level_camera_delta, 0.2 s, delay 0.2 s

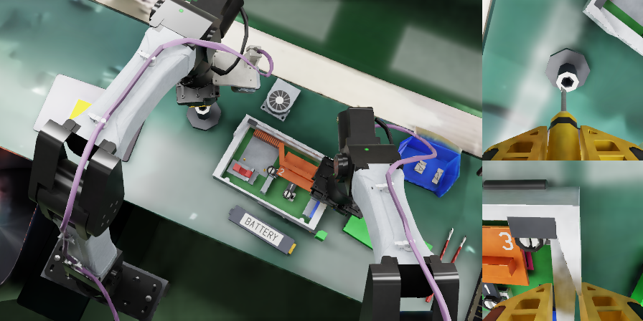R 155 1032 185, -14 99 -1, 87 12 -48, 14. L -69 930 350, 0 100 3, 6 3 -100, 19. Camera 1064, 0 97 24, 100 0 0

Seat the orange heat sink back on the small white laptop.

R507500501501504500494 L500500500500500500486
